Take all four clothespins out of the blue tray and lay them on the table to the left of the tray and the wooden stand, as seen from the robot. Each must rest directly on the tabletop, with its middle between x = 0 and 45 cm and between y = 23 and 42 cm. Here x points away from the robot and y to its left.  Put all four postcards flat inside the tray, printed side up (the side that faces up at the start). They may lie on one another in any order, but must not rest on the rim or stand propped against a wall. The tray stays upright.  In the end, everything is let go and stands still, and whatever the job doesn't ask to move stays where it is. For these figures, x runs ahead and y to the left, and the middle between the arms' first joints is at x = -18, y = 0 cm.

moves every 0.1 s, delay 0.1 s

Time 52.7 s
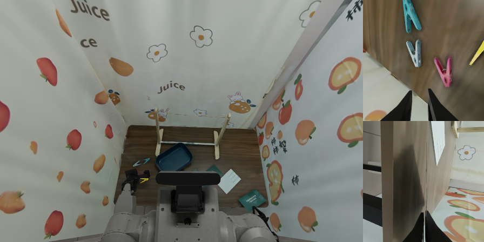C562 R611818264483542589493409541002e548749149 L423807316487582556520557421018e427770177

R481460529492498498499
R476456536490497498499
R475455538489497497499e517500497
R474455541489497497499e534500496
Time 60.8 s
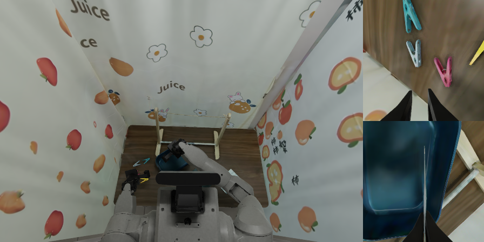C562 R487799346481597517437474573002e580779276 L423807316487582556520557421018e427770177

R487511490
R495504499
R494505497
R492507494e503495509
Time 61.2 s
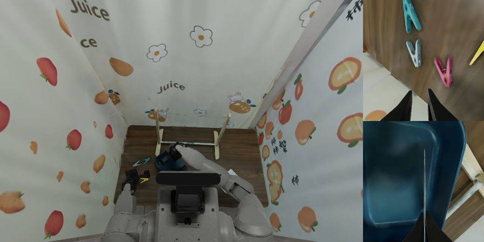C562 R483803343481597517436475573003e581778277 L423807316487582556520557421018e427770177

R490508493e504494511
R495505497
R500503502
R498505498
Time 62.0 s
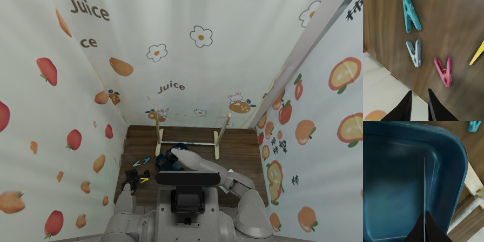C562 R478807339481597517436475573003e582776281 L423807316487582556520557421018e427770177

hold
hold
hold
R504512495496499503540
R507522491493497507540
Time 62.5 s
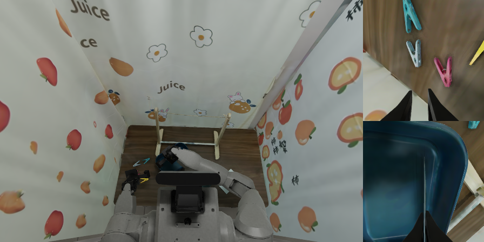C562 R478807340481597517436475573003e582776282 L423807316487582556520557421018e427770177

R514527486492497507533
R519528480492498505513
R517519478494498504505e523501482
R515511481496498503500e522499486
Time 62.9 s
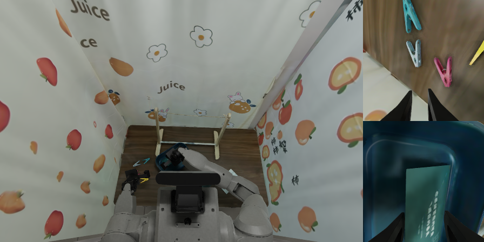C562 R482815336471596507437476574045e588777275 L423807316487582556520557421018e427770177

R514495485
R511484489
R507465491
R504452492
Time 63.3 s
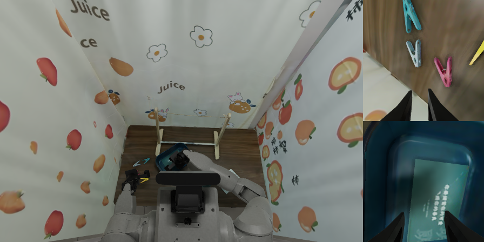C562 R487814331470595505436476573046e595777272 L423807316487582556520557421018e427770177

R500465496
R499483503e505494509
Re504497504
R501503498
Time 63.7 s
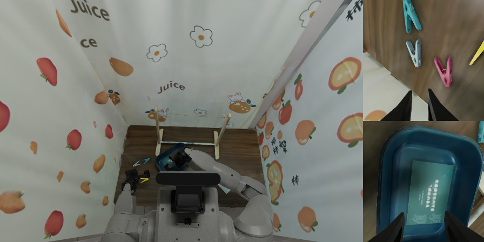C562 R488801330469595505436475573046e596774275 L423807316487582556520557421018e427770177

hold
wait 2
Re500501498
R500500500500500501500e500502496
R500500501501500502500e500503494
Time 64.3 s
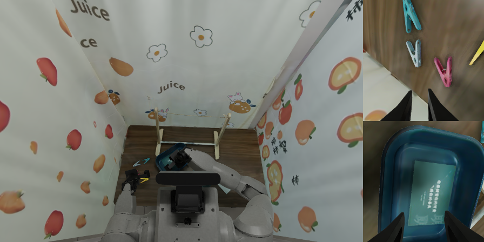C562 R488802329469595504436476573046e597774275 L423807316487582556520557421018e427770177

R501500501e500504492
R502499501501499502500e500505490
R503498503502499503500e499506487
R503498503502500504500e499507484
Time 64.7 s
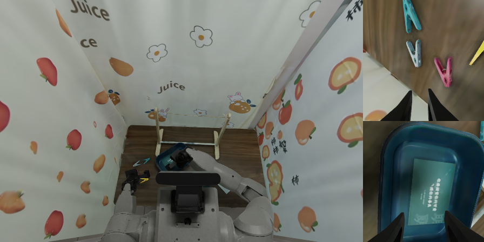C562 R489802330467594505437474573046e597776272 L423807316487582556520557421018e427770177

R503498501502500504500e499508482
R505499501502499504500e498508480
R506499502503499504500e498509478
R509500503503500504500e498509476
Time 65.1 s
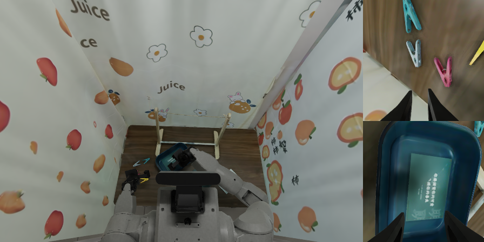C562 R492801332462592508438468572046e596778265 L423807316487582556520557421018e427770177

R510501501503500504500e498509474
R512502501503500504500e498508472
R515503501503500503500e498508471
R518504501503501503500e498507469
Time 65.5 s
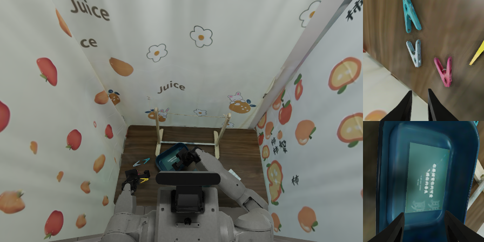C562 R497801334458590513440462571046e596781256 L423807316487582556520557421018e427770177

R520505500503501502500e498507468
R522506498503501502500e498506467
R524507497503501502500e498505466
R527508496504501501500e499504465
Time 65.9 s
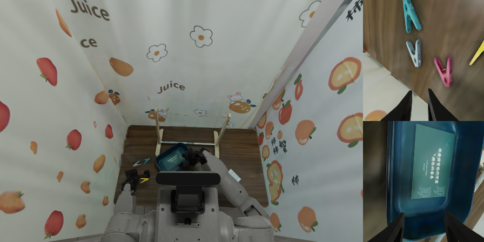C562 R506803336456588518443457570046e595783244 L423807316487582556520557421018e427770177

R529510495503501500500e499502464
R530511493503501500500e498501465
R532511492503501499500e498500465
R534511490502501498500e499499464
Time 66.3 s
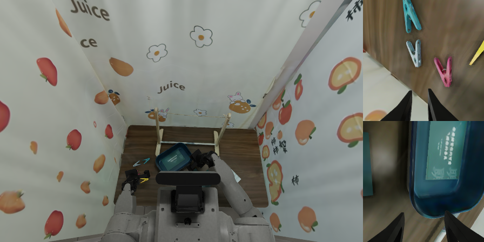C562 R519806335457587523444454569046e595784232 L423807316487582556520557421018e427770177

R534512488502501498500e499498465
R535511487502501498500e499497465
R536512484501500497500e500495466
R536512483501500497500e499495467
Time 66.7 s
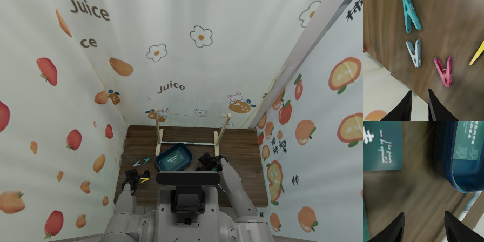C562 R534810332460588527444453568046e595783219 L423807316487582556520557421018e427770177

R535510483501500497500e499494468
R535510482501500496500e500493469
R533509482501500496500e500493471
R532509481500500496500e500492473
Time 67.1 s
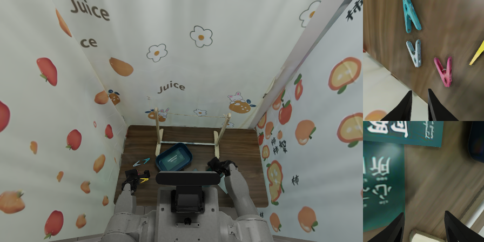C562 R549814326465589528442455568046e595781207 L423807316487582556520557421018e427770177

R530508481500500496500e500492475
R527507482500499496500e500492477
R525505482500499496500e499493479
R523504484499499497500e499493482
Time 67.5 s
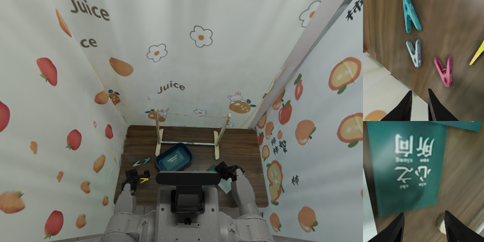C562 R560817320469591529440458568046e595778199 L423807316487582556520557421018e427770177

R519503486499500497500e499494484
R516502488e500494487
R513501490500499498500e500495489
R510501492e500496491
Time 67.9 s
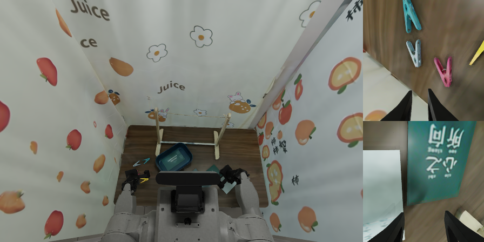C562 R569819314473592527438462568046e595776193 L423807316487582556520557421018e427770177

R505501496e499498495
Re499499498
hold
hold
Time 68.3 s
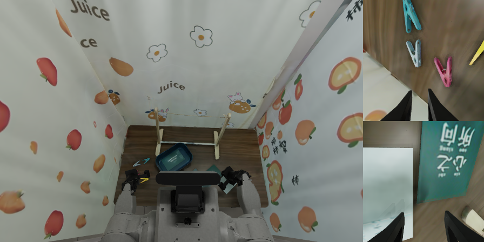C562 R570819313474593527437462568046e595775191 L423807316487582556520557421018e427770177

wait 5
R500507501500500499519
R500515503500500499519
R499516502500500500512
R500514500e512496502
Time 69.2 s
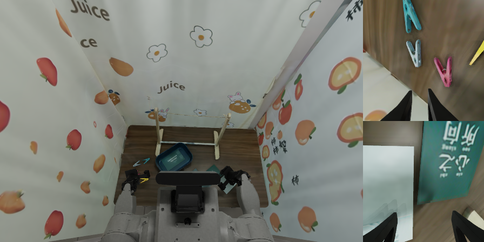C562 R571821313475593528436462567062e595775191 L423807316487582556520557421018e427770177

R500509501e516495503
R502507500
R510504495500503499500
R516503489499507500500
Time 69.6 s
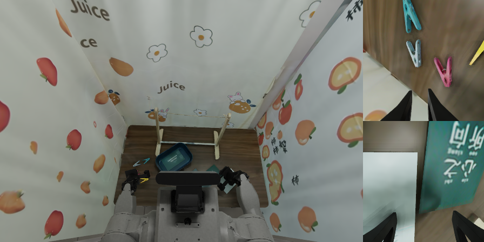C562 R570824314473592528436461566063e598773190 L423807316487582556520557421018e427770177

R525504479498510500500
R527504474498512500500
R525504473499511500500
R524504472499511500500
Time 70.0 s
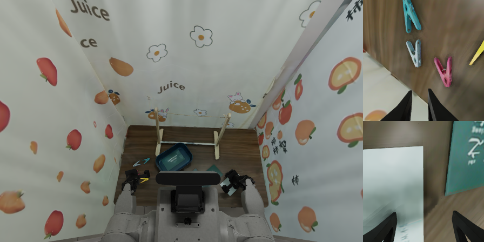C562 R580824308478592532445461574063e597770182 L423807316487582556520557421018e427770177

R527504472498512500500
R529504470498513500500
R517504480498508500500
R515504479498508501500
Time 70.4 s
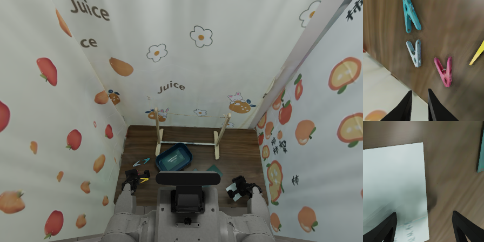C562 R590824299483592535457461581063e593765172 L423807316487582556520557421018e427770177

R521504478499510501500e476495482
R530504472499513500500e468494478
R515505479498508501500
R511504481499507501500
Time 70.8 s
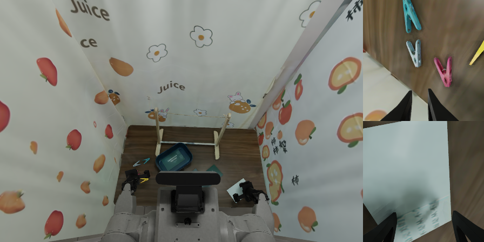C562 R599824291488592537469461587063e586762166 L423807316487582556520557421018e427770177

R522504477499509500500e472499489
R529504471498512500500e463500489
R523505473498512501500
R517504479499510502500
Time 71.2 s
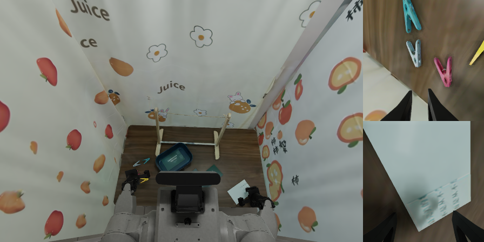C562 R608825283493592538479462590063e576761162 L423807316487582556520557421018e427770177

R511494488500506501500e473505501
R506485493e473509505
R497487485503500502500
R495489480507498503500
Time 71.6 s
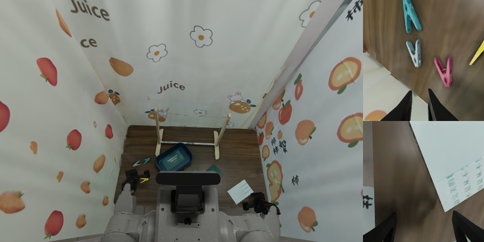C562 R613822277495593537486462592063e567761160 L423807316487582556520557421018e427770177

R504496465505499501500e481476475
R504502469e484483483
R498501479501500502500
R499498486503499502500
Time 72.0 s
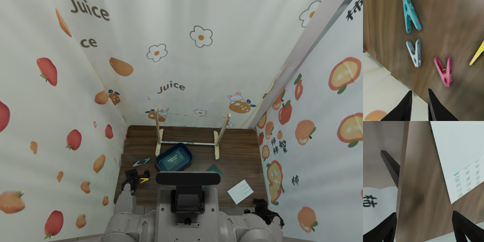C562 R613820268494590543485456589063e561755153 L423807316487582556520557421018e427770177

R502498485503500501500
R502501482501500500500
R499501487
R500500490501500501500
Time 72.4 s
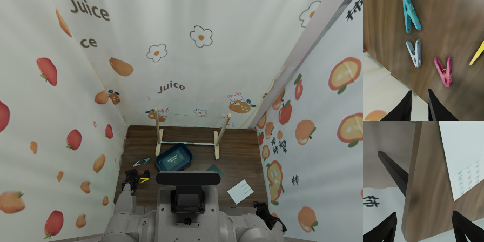C562 R613819263492588547484452586063e558750150 L423807316487582556520557421018e427770177

R501500491
R501500491501500500500
R500500492502500501500
R500500493
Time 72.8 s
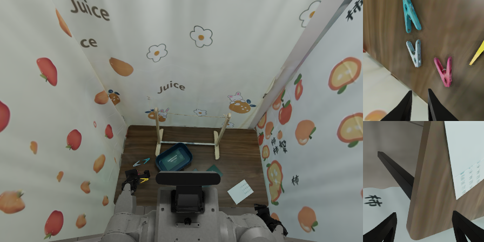C562 R614818260491587548484451585063e556749148 L423807316487582556520557421018e427770177

R500501496
R499501498
hold
hold
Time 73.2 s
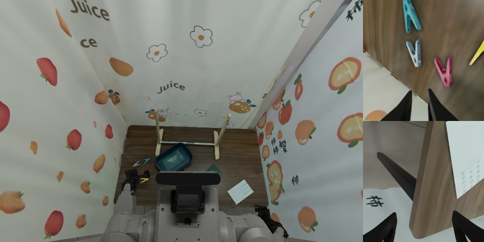C562 R613818259490586550484449585063e553749149 L423807316487582556520557421018e427770177

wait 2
R492501513499496499500
R485501526498493499500
R480500535498491499500e532511508
R488495531500494499500e531506505
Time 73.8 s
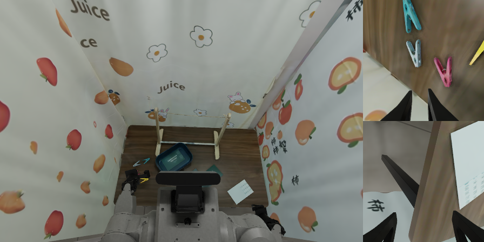C562 R609820262488588545480453586063e555750150 L423807316487582556520557421018e427770177

R489495527499494498500
R489499527497493497500
R480500536498491499500
R488497531501494499500
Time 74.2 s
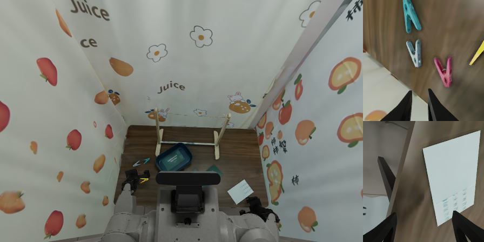C562 R604820270486590541472456585063e564753152 L423807316487582556520557421018e427770177

R490496528500495499500
R485499528498494499500e525514519
R480499533498492499500e531516523
R490495531500494499500
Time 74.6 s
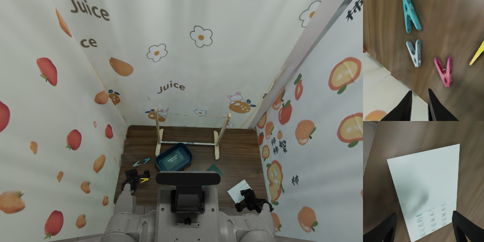C562 R598820280483591537464459584063e570760159 L423807316487582556520557421018e427770177

R494497523499496498500
R491499520499496499500
R489500518499496500500e521506514
R494499517500497500500e524504513
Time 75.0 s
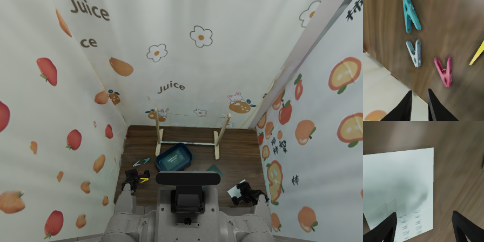C562 R592819291481592535456460581063e578765166 L423807316487582556520557421018e427770177

R498498513500497499500
R498499510499498499500
R495500509
R495500509500499500500e514502508
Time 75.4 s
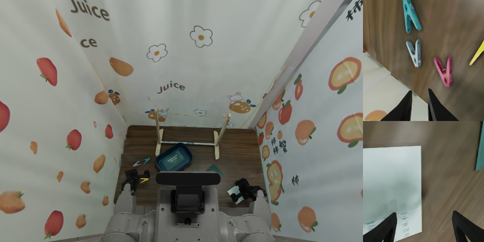C562 R591819295481592533453461579063e585766170 L423807316487582556520557421018e427770177

R497499509500498500500e517500508
R498499508
R500499507
R499500504
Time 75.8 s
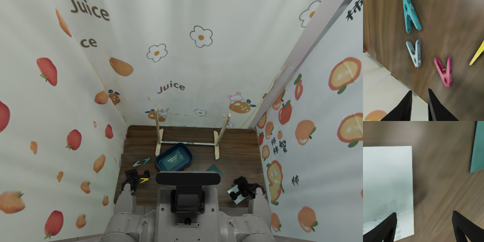C562 R590819297480592533451462578063e588766172 L423807316487582556520557421018e427770177

Re506500502
Re506499502
hold
hold
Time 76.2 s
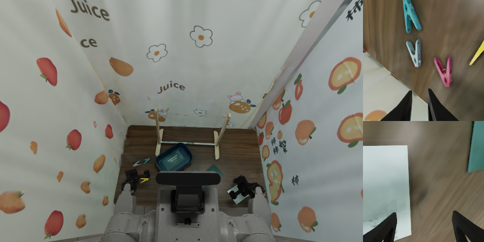C562 R589818298480592533451461578063e589767173 L423807316487582556520557421018e427770177

hold
hold
R501507500
R501515499
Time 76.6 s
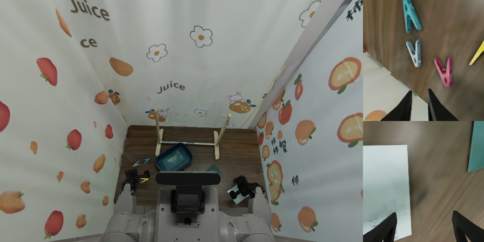C562 R589819298480592533451461578063e589767173 L423807316487582556520557421018e427770177

R501517498
R501513498
R500508500e506498501
R499507500e507498501
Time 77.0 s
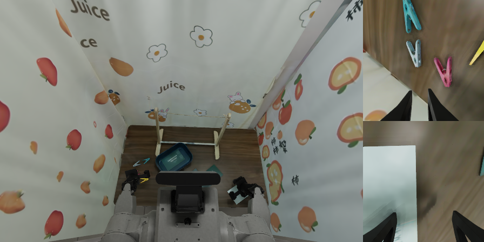C562 R590824298480592533452461579063e589767173 L423807316487582556520557421018e427770177

R506505494499503499500
R515503488499506499500
R524503478499511499500
R528504472498514499500
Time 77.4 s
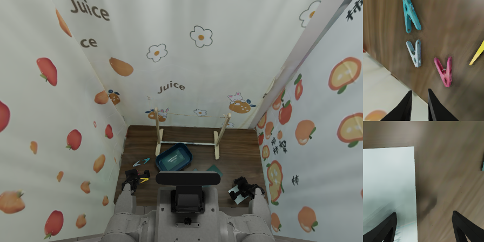C562 R593824297481592535456460580063e589765171 L423807316487582556520557421018e427770177

R521504474498512500500e469495482
R521504474499512501500e463499485
R523504473499514501500
R522504473499513500500
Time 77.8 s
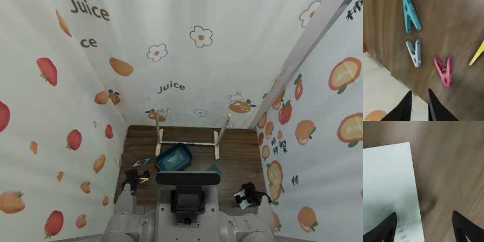C562 R603824289488592538471460587063e580764165 L423807316487582556520557421018e427770177

R520504475498511500500e466501493
R521504476498511500500e463505498
R511496484498508501500
R500487494
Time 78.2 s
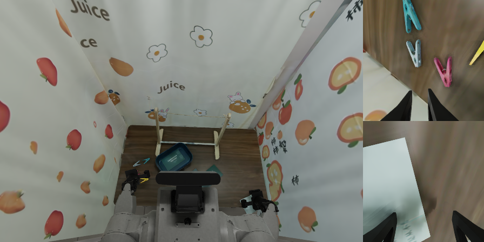C562 R612824281494592538484461591063e570763162 L423807316487582556520557421018e427770177

R499486485503499501500
R503488474507498500500e479480478
R502497461504498500500e476475473
R499503469
